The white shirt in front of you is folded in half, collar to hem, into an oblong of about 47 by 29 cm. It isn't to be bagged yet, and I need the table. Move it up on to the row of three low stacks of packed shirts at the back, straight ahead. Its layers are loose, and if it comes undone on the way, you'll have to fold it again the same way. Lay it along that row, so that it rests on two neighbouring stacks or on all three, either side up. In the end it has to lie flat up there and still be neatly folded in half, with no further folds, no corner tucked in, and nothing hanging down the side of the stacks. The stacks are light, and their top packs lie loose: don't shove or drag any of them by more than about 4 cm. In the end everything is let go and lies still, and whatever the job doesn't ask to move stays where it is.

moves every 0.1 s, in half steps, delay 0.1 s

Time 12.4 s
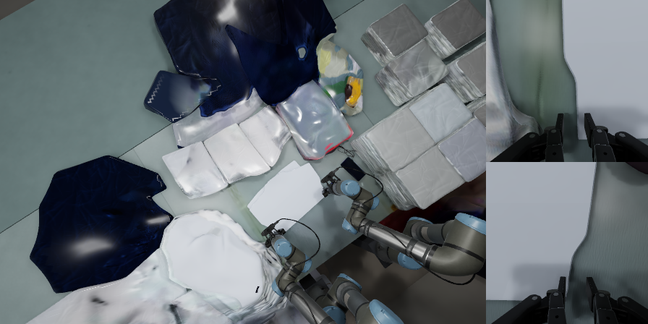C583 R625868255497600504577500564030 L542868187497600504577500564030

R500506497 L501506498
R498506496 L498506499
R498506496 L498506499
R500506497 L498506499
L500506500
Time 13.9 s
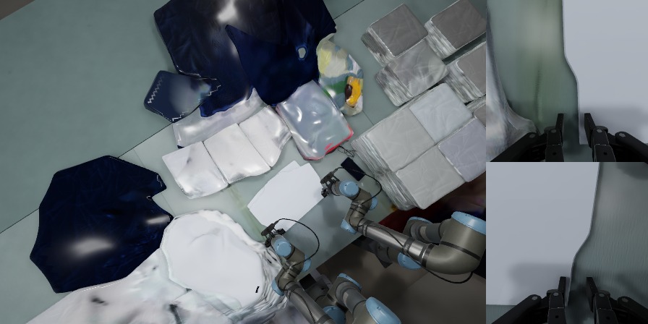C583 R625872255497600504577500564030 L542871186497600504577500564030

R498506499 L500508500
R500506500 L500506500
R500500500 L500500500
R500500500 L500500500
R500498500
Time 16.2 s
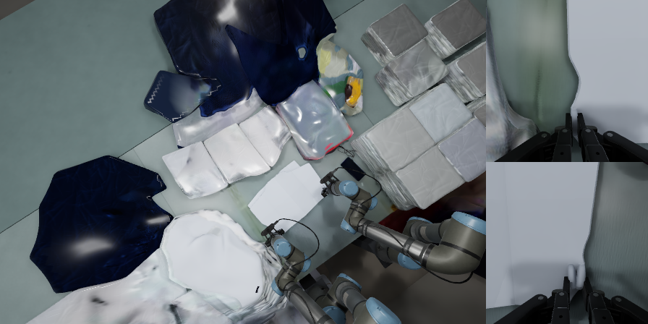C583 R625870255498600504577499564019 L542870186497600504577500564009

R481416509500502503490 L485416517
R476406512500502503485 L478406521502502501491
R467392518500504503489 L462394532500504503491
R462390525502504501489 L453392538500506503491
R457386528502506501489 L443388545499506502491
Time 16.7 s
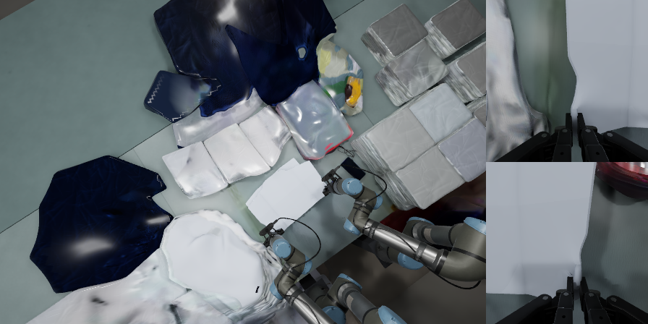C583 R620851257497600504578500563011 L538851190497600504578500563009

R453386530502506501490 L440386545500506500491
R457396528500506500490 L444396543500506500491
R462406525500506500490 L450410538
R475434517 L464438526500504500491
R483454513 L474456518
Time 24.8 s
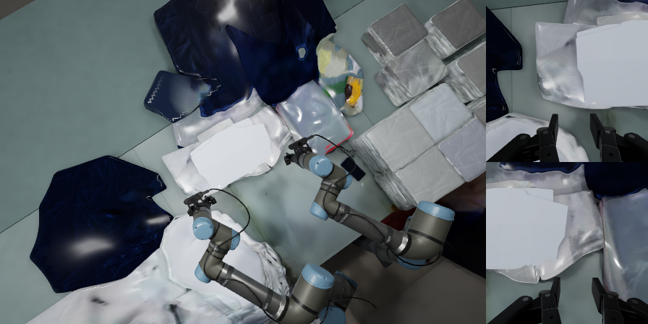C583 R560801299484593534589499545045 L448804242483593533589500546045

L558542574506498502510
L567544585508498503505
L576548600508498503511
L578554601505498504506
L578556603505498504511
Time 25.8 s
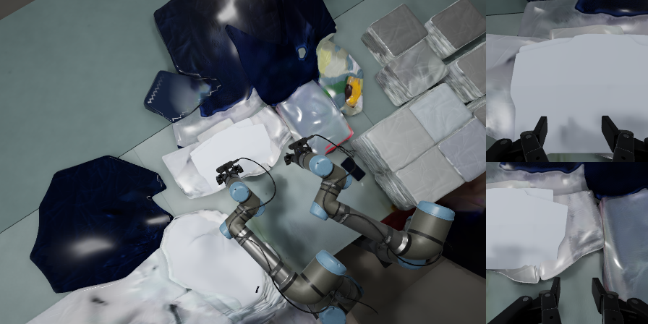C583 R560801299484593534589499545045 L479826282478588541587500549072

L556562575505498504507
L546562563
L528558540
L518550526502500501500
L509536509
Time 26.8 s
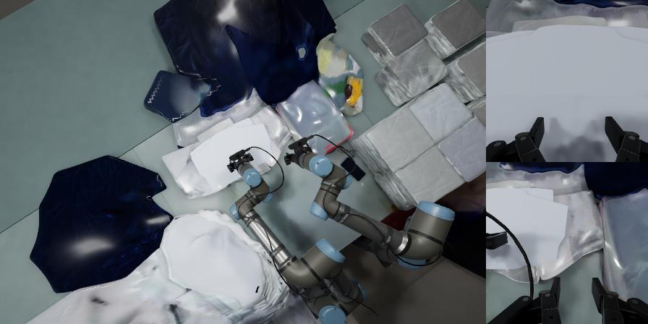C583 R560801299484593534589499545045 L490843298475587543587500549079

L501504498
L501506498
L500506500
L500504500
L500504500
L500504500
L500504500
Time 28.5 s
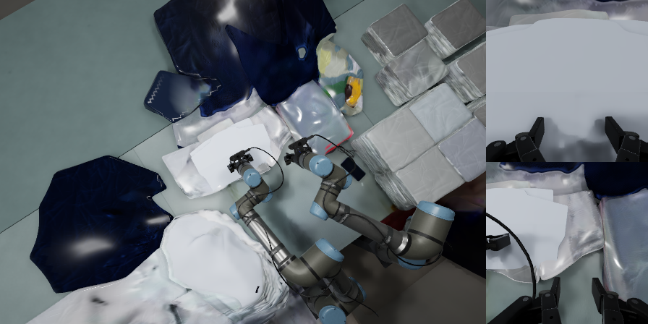C583 R560801299484593534589499545045 L490847298476587543587500549079

L500502500
L500504500
L500506500
L500508500
L500506500
L500506500
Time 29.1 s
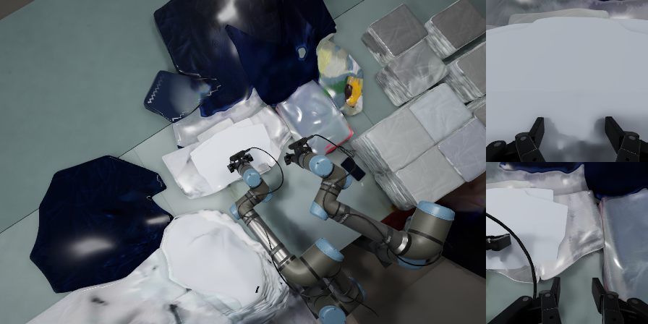C583 R560801299484593534589499545045 L490848298475587543587500549079

L500504500
L500506500
L500506500
L501508498
L501506498
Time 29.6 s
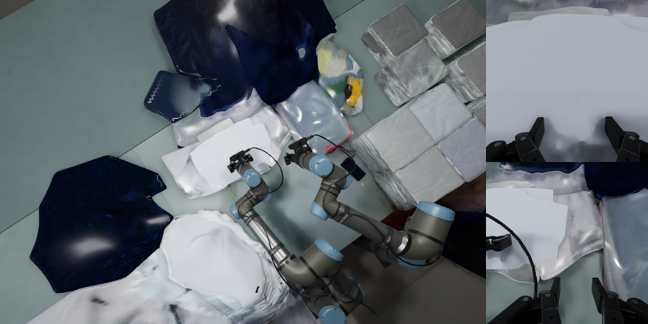C583 R560801299484593534589499545045 L490849298475587543587500549079

L501506498
L500504500
L500506500
L500508500
L500508500
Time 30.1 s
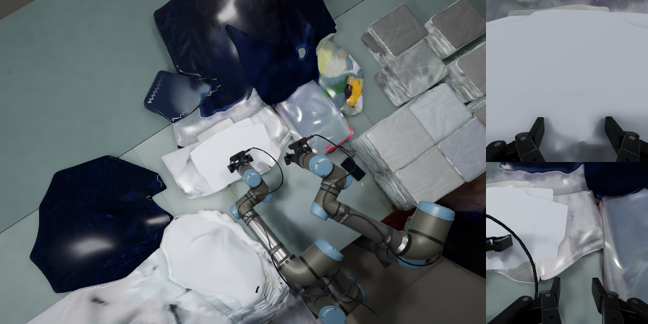C583 R560801299484593534589499545045 L490850298475587543587500549079

L500500500
L500500500
L500498500
hold
hold
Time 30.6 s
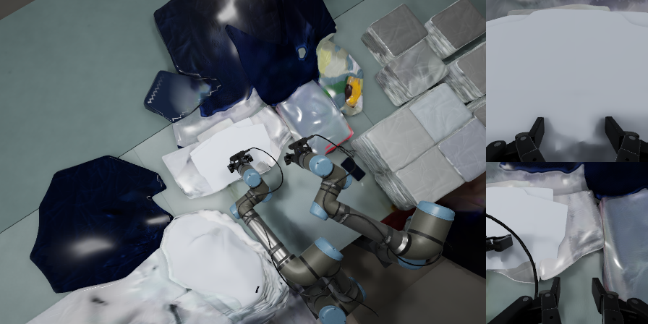C583 R560801299484593534589499545045 L490850298475587543587500549079

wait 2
L504500495
L507500493
L509500491
L509498491
L509498494
L509498494
L508498496
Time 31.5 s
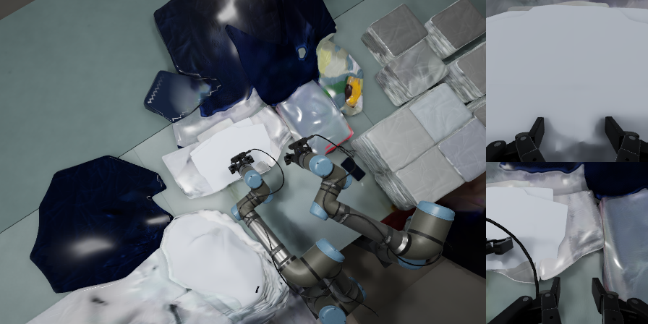C583 R560801299484593534589499545045 L492850296475587543587500549079

L507498493
L506498495
L506498495
L505496496
L507496497
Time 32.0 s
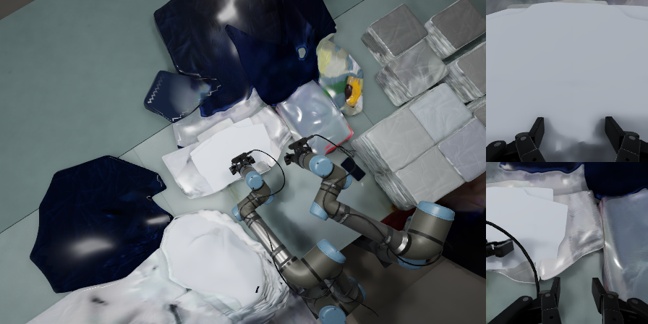C583 R560801299484593534589499545045 L493850295475587543587500549079

L507496497
L507498497
L505498496
L505498496
L505496496
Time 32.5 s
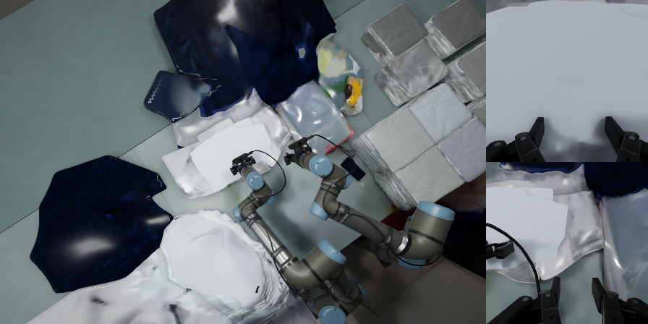C583 R560801299484593534589499545045 L494851294476587543587500549079

L505496496
L505496496
L505496496
L504496498
hold
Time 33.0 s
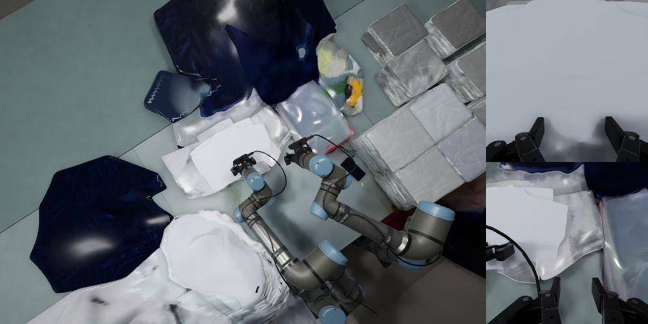C583 R560801299484593534589499545045 L495851293476587543587500549079

hold
hold
L500500500
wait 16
L500510500
L500510500
L504510498
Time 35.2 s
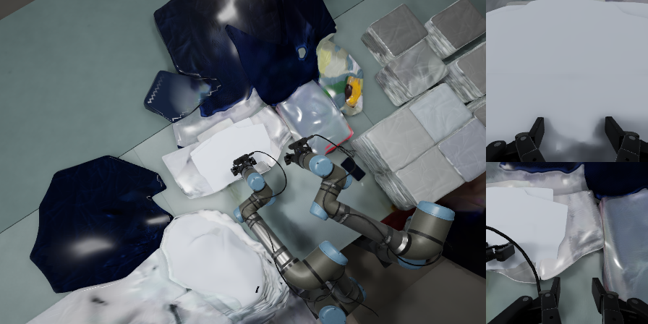C583 R560801299484593534589499545045 L495851293475587543587500549079

L506506495
L507506493
L507502493
L509500494
L510500493
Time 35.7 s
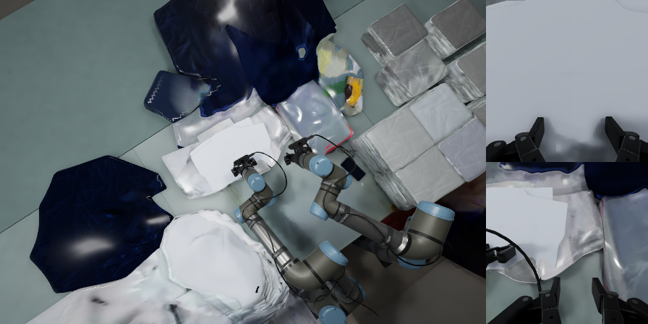C583 R560801299484593534589499545045 L496852292475587543587500549079

L509500494
L509500494
L507500497
L508500496
L507500497
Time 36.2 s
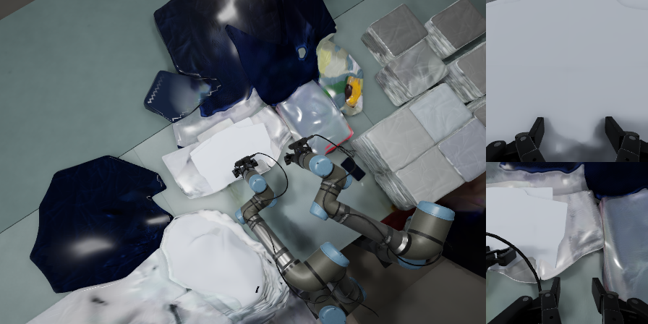C583 R560801299484593534589499545045 L497852291475587543587500549079

L508500496
L507500497
L508500496
L508500496
L507500497
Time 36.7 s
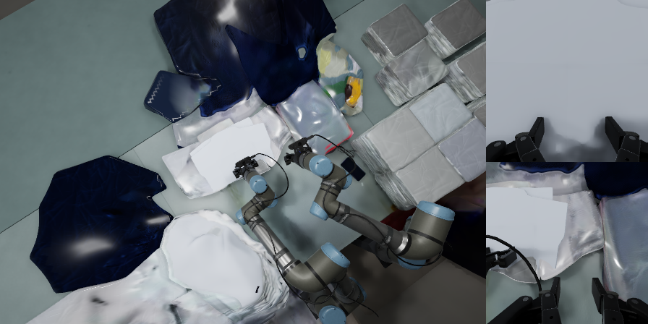C583 R560801299484593534589499545045 L498852290475587543587500549079

L506500499
L507500497
L510500497
L507500497
L506500499
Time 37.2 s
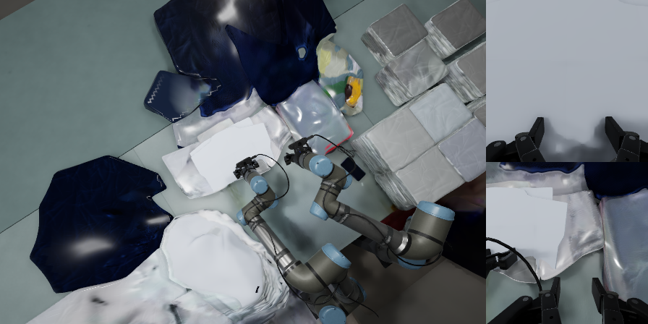C583 R560801299484593534589499545045 L498853290475587543587500549079

L507500497
L508500496
L507500497
L504500501
hold
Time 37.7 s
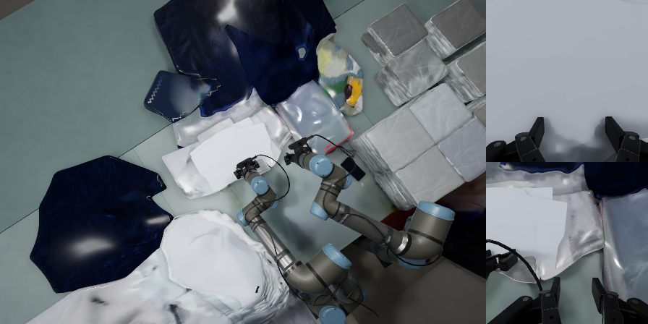C583 R560801299484593534589499545045 L499853289475587543587500549079

hold
hold
hold
L504502501
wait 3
L504502501
L504502501
L504502501
L502498501
L500492503
L499476504
L497462508
L487452518
L480452528505500504500
L467462543509500504500
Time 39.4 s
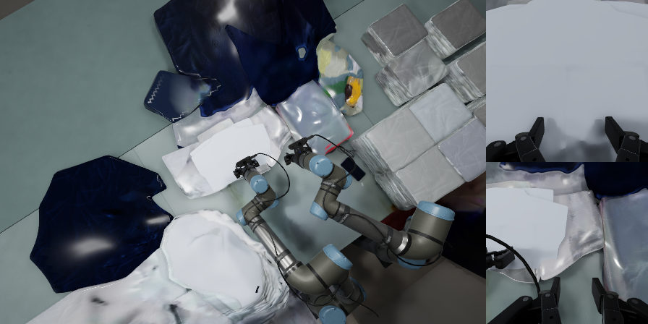C583 R560801299484593534589499545045 L498847291475587543587500549079

L461478551511500505500
L449486564514500508500
L445492566516500509500
L446498565514500508500
L452502559513500507500
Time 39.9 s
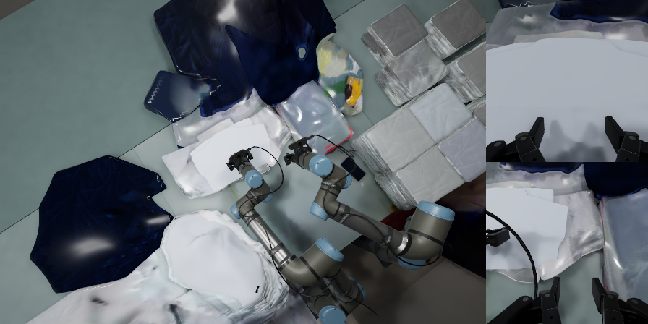C583 R560801299484593534589499545045 L488843303471581551587500549079

L466510544509500504500
L475518534506500502500
L486520519
L489522515
L497516508
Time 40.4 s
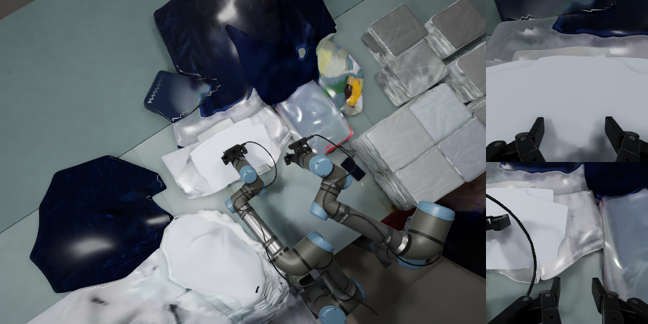C583 R560801299484593534589499545045 L481846312469577555587500549079

L497510508
L500504503
hold
hold
hold
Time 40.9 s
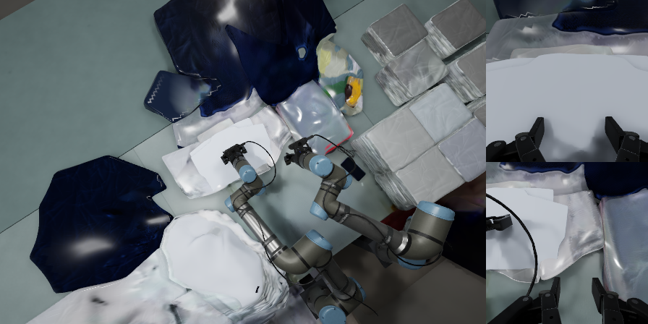C583 R560801299484593534589499545045 L480848312469577555587500549079

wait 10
L500504500
L500504500
L499504502
L499506502
L499506502
L500506500
L500506500
L500508500
L500508500
L498506499
L502506497
L504506495
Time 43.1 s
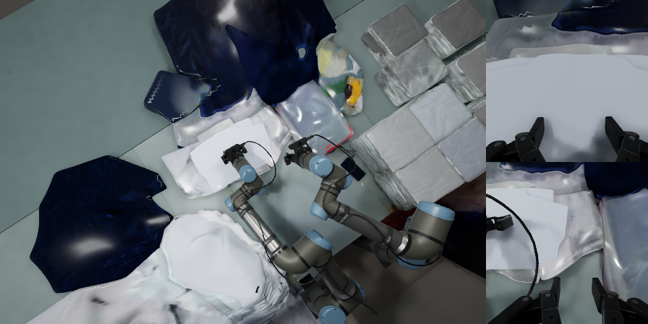C583 R560801299484593534589499545045 L480849313469577556587500549079

L507506493
L507502493
L507502493
L507502493
L507502493
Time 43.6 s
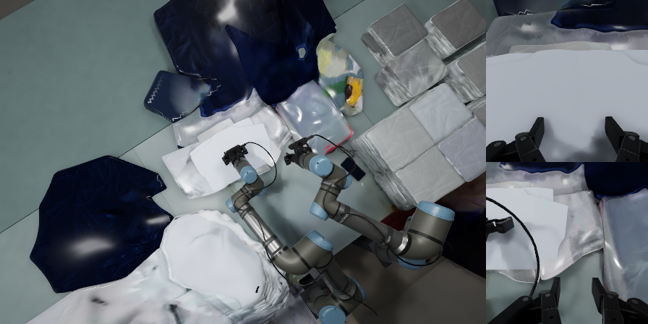C583 R560801299484593534589499545045 L482850311469577556587500549079

L507502493
L505502496
L504502495
L504500495
L506502495
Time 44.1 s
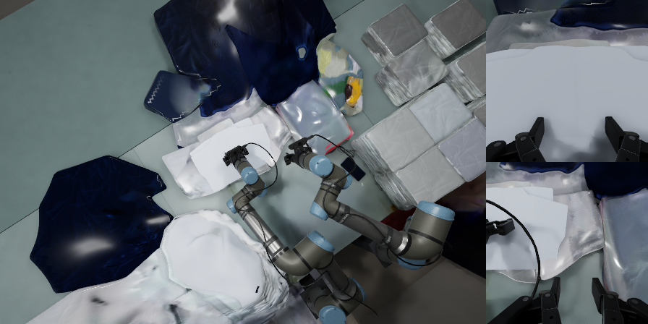C583 R560801299484593534589499545045 L483850310469577556587500549079

L505502496
L505502496
L505500496
L504500495
L504502495
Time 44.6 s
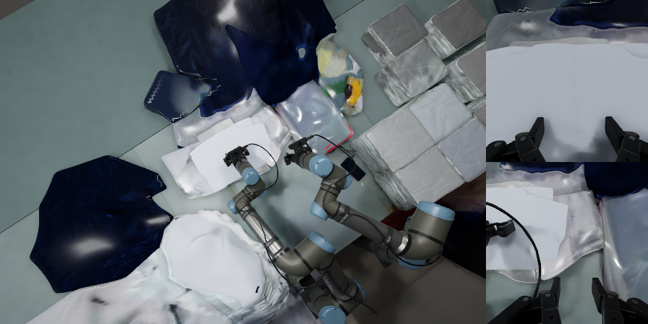C583 R560801299484593534589499545045 L484850310469577556587500549079

L504502495
L505502496
L504502498
L505502496
L504502495
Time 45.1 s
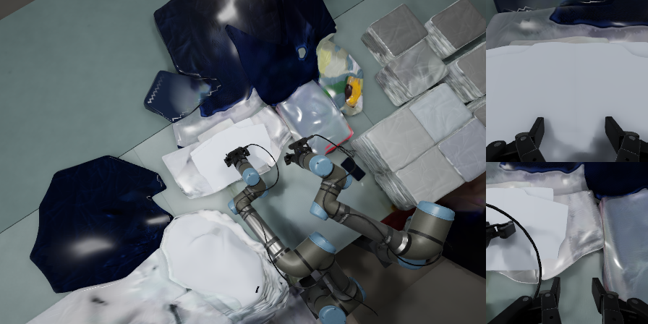C583 R560801299484593534589499545045 L484850309469577556587500549079

L506502495
L502502497
hold
hold
hold
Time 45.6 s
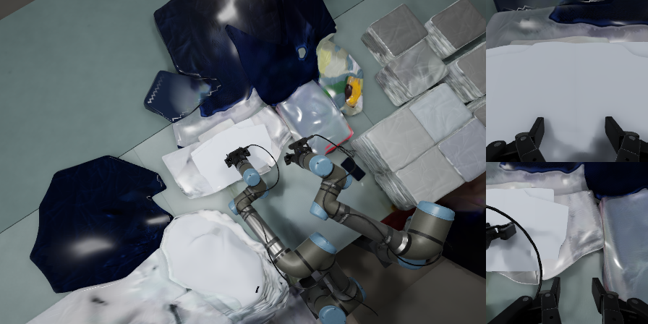C583 R560801299484593534589499545045 L485851308469577556587500549079

hold
hold
L501502498
L501504498
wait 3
L500504500
L500504500
L500504500
L501506498
L500506497
L500506497
L500504497
L501504498
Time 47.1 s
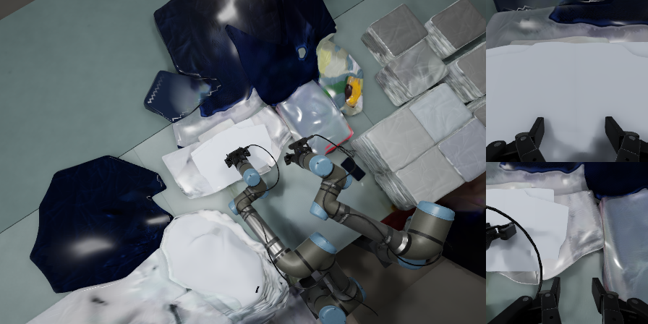C583 R560801299484593534589499545045 L485851309469577556587500549079

L501504498
L498504499
L498504499
L501510498
L501512498
L500512497
L500512497
L501512496
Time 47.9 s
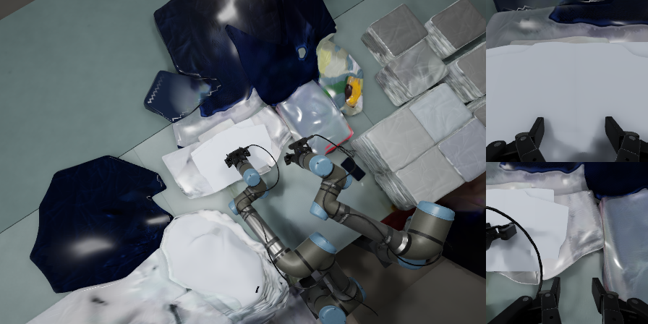C583 R560801299484593534589499545045 L485851309469577556587500549079

L504512495
L505512494
L504510491
L504510491
L504510491
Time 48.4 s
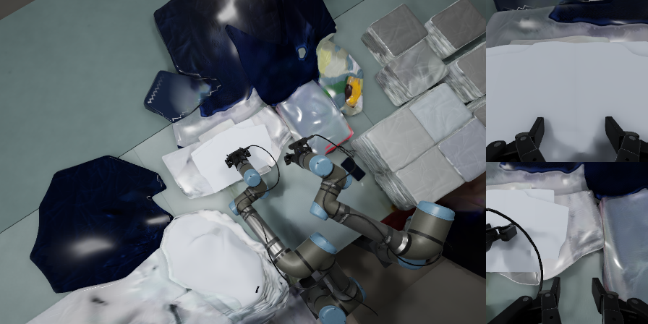C583 R560801299484593534589499545045 L486851308469577556587500549079

L503510492
L504510491
L504510491
L504510491
L503512492
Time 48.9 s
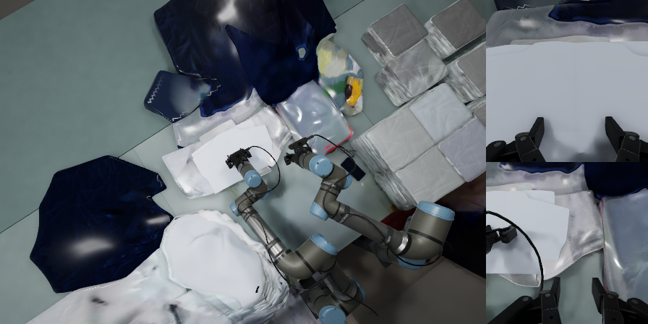C583 R560801299484593534589499545045 L486851307469577556587500549079

L504512491
L503512492
L503512492
L503512492
L503512492
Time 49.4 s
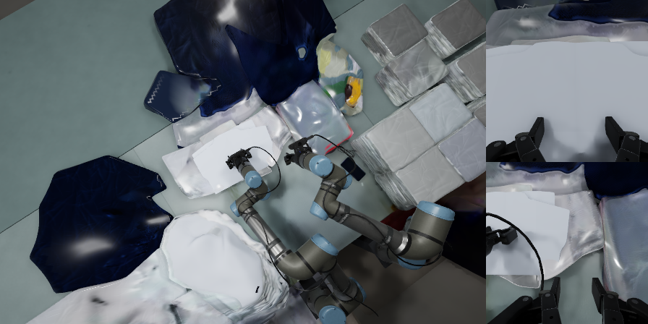C583 R560801299484593534589499545045 L487852306468576556587500549079

L503512492
L503512492
L503512492
L504512491
L504512491
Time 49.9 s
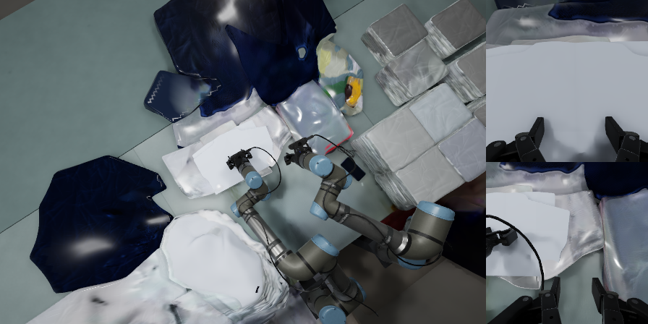C583 R560801299484593534589499545045 L487852306468576556587500549079

L503512492
L501512491
L501514491
L501514491
L502514494
